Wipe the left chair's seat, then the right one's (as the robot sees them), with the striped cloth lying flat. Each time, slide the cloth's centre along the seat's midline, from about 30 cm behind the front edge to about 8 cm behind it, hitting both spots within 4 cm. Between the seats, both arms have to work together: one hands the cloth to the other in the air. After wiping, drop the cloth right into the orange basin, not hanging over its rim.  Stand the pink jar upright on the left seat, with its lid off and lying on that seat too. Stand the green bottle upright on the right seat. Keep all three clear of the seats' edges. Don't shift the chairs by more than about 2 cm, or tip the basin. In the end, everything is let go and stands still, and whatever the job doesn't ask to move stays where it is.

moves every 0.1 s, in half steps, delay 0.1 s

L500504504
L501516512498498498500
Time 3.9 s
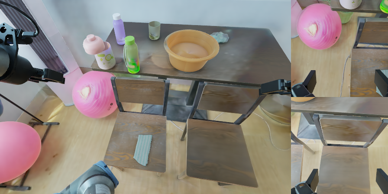C554 R595591313507589546599498488087 L413589333504587550600501491088

L504536526494496496500
L512558539490494491500
L519578551489492489500
L531596558487490489500
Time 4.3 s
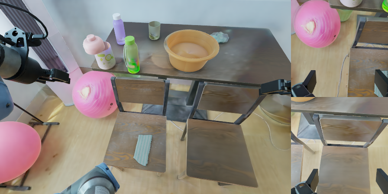C554 R595591313507589546599498488087 L414596338505588547600497494088

L546616565485488489500
L564634564483486491500
L583652557483484491500
L599664546480484493500
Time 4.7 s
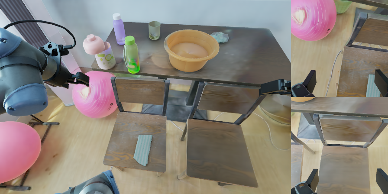C554 R595591313507589546599498488087 L423618349508592538600491502088

L616674531480482495500
L628680512482482499500
L635684486484480501500
L637682462486480503500
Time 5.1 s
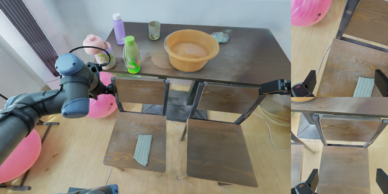C554 R595591313507589546599498488087 L444650354507596528598489515088

L634676440488480505500
L625668421492482508500
L612656405494482508500
L597640394496484508500
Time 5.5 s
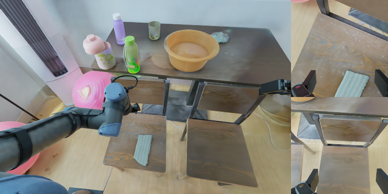C554 R595591313507589546599498488087 L468681343500598522596494527088

L579624389498484508500
L561608391502486506500
L544590398502488506500
L531572410504490506500
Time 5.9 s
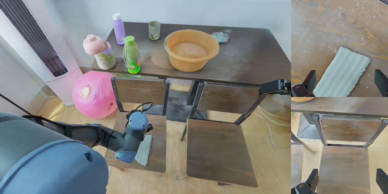C554 R595591313507589546599498488087 L482704323494598521593498536088

L523554425502492504500
L513540445504494502500
L506524466
L501510486
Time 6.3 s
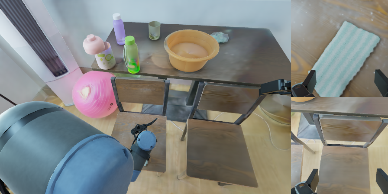C554 R595591313507589546599498488087 L486713310491597522591500541088

L500502496
hold
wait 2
L500502500500496502500
L498508502498488502500
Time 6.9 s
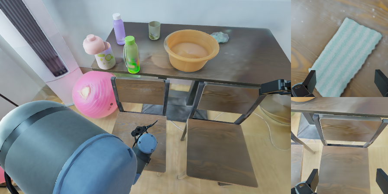C554 R595591313507589546599498488087 L486714309490597522591500541088

L498514504498478502500
L496520506500468502500
L494524508500460504500
L494530508502454506500
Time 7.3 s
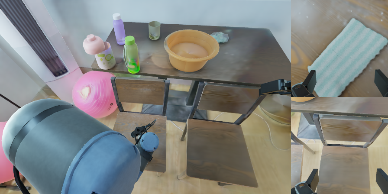C554 R595591313507589546599498488087 L486716310486597520584501554088

L491532510502450508500
L492534508506446508500
L491532510506446508500
L492530508507448510500
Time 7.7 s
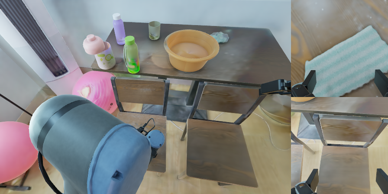C554 R595591313507589546599498488087 L484722311475596515562503578088

L492528508507452510500
L494524506509458511500
L494522506510464509500
L496516504508474506500
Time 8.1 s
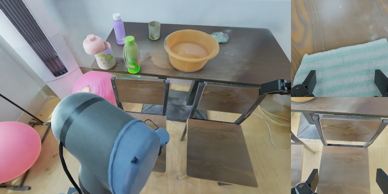C554 R595591313507589546599498488087 L483727312465593512536502593088

L496510502504484502500
L500504500502494500500
hold
hold
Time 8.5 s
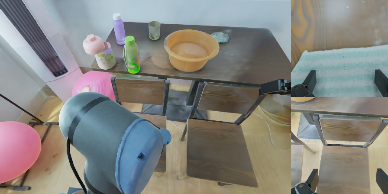C554 R595591313507589546599498488087 L483729313463592511527500596088

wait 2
L500506502
L500512500
L500516500
L500514500
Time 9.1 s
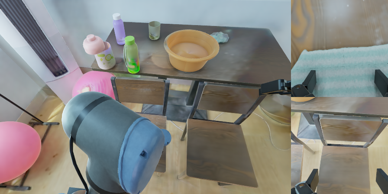C554 R595591313507589546599498488087 L483730313463592511527500596088

L499508514500510500500
L498504526500520500500
L498500526498520500500
L499502524498522502500
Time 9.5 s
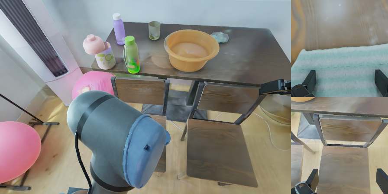C554 R595591313507589546599498488087 L483731316464592514534500594088

L498502526500524502500
L498502532500530500500
L496502532500528500500
L496502530498528500500
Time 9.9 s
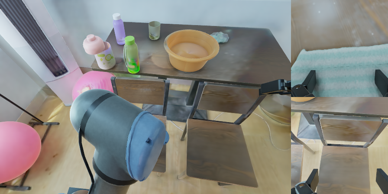C554 R595591313507589546599498488087 L482731321466592519549500587088

L496502530500528500500
L496502530498528500500
L496502530498530500500
L496502530498528500500
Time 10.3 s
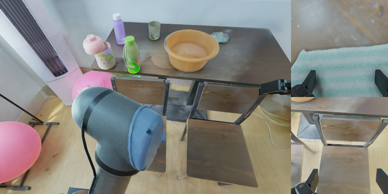C554 R595591313507589546599498488087 L482731327470592525564500577088

L498502532500528500500
L498504530500528500500
L498504530500530500500
L496504530498530500500
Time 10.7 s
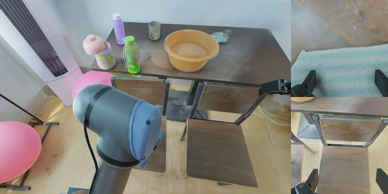C554 R595591313507589546599498488087 L482731333475592531577500564088

L496502530498528502500
L496502530498528502500
L498502532500528500500
L498504532500530500500
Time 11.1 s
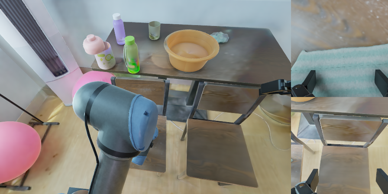C554 R595591313507589546599498488087 L481731339480592534587500549088

L498504530498528500500
L498504530498528500500
L498502530498528500500
L498502532500530500500
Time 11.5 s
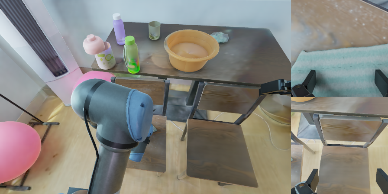C554 R595591313507589546599498488087 L481731345487592537595500532088

L498502530500530500500
L496504532500530500500
L498504530498528500500
L498504532498528500500
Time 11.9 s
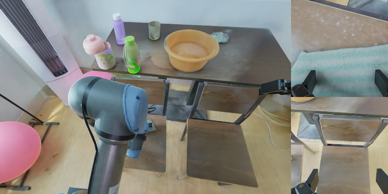C554 R595591313507589546599498488087 L481731351495592539599500514088

L498504530498528500500
L496504530500528500500
L496502530500532502500
L496502530498536502500
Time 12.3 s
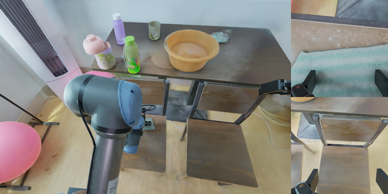C554 R595591313507589546599498488087 L481731357502592539600500496088

L497502522498528500500
L496502498498512500500
L495502478
L494504464496500502500
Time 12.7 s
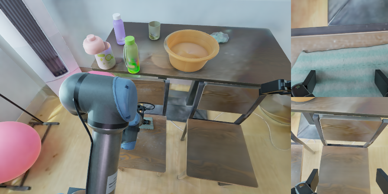C554 R595591313507589546599498488087 L480731360507592539598500482088

L494504464
L494502462
L496502462
L498502468496500500500
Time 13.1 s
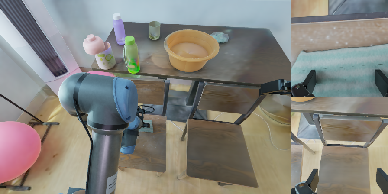C554 R595591313507589546599498488087 L479731354507592538598500481088

L498502470
L496504468
L494504464496500502500
L494504464
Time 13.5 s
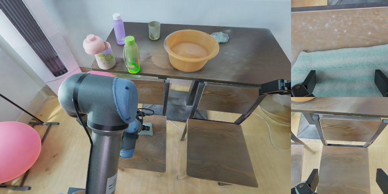C554 R595591313507589546599498488087 L479731349507593537598500482088

L494504462
L494504460496500500500
L496504468
L496504468494500502500
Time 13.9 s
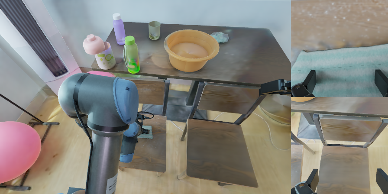C554 R595591313507589546599498488087 L478731343507593535598500482088

L496504468
L494504462
L494504462
L494504462496500500500
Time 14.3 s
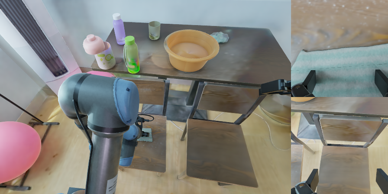C554 R595591313507589546599498488087 L477731338506594534598500482088

L494504462
L496504468
R500500500500500500461 L496502468496500502500
R500500500500500500461 L496504468
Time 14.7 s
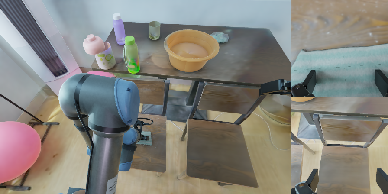C554 R595591313507589546599498488087 L477731332506594533598500482088

R500500500500500500461 L494504462
R500500500500500500476 L494504462496500500500
R500500500500500500492 L494504462
L494504462494500500500
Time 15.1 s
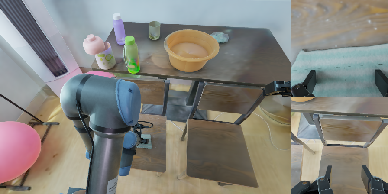C554 R595591313507589546599498488048 L476731327506595532598500482088

L496504470
L496504468
L496502466496500502500
L494504460
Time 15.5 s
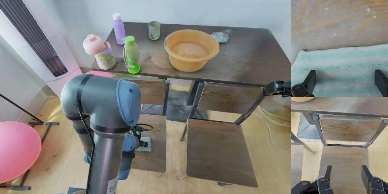C554 R595591313507589546599498488048 L475731322506595530598500482088

L494504462
L494504462496500502500
L494504462
L496504468
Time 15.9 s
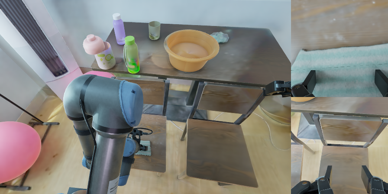C554 R595591313507589546599498488048 L474731316505596529598500482088

L496502470496500500500
L496502472
L496502470
L496504474496500502500
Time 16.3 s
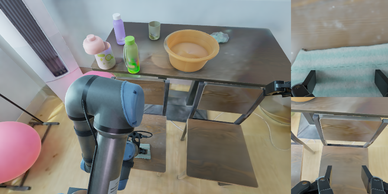C554 R595591313507589546599498488048 L474731311505596528598500482088

L496504474
L495504476
L495502478
L497504480
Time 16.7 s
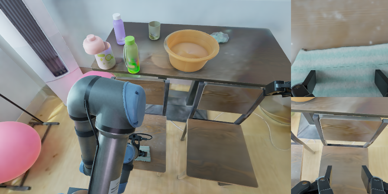C554 R595591313507589546599498488048 L473731307505596527598500482088

L497504482
L499504486
L499502490
L498502494
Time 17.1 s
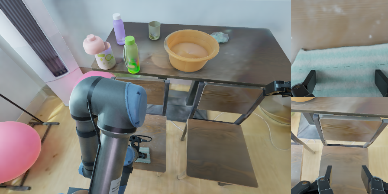C554 R595591313507589546599498488048 L473732305505596527598500482088

L498498494
L498494496
L498492496
L500492498
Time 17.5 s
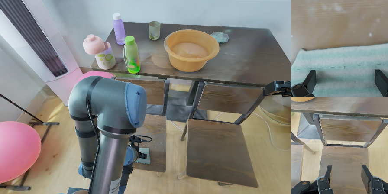C554 R595591313507589546599498488048 L473731305504596526598501482088

L500492500
L500492500
L500492500
L500492500
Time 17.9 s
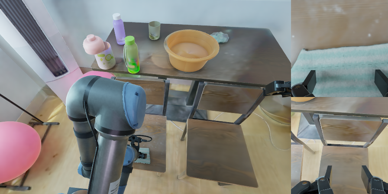C554 R595591313507589546599498488048 L473730305504596526598501482088

L500492500
L500494500
L500494498
L500494500
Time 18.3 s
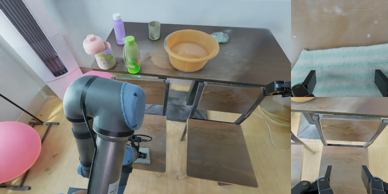C554 R595591313507589546599498488048 L473729305504596526598501482088

L500492500
L500494500
L500494500
L500494500
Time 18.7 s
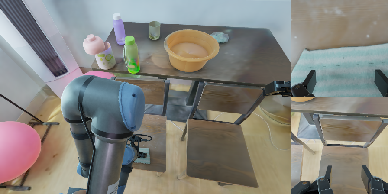C554 R595591313507589546599498488048 L473728305504596526598501482088

L500494500
hold
hold
hold
